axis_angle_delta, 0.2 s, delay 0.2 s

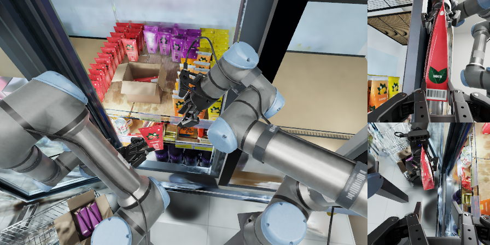R 340 23 305, 5 51 -86, 99 -12 -1, 49. L 332 144 148, 10 -92 38, -99 -7 9, 30. Camera -102 40 928, 56 -3 -83, -8 -100 -2

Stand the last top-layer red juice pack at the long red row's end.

right position: -0.4 10.3 -3.7; rotation: 0.68 -0.09 0.73 12.0; gripper: 4.8
left position: 0.0 0.0 0.0; rotation: -0.93 -0.30 -0.23 0.1; gripper: 0.0
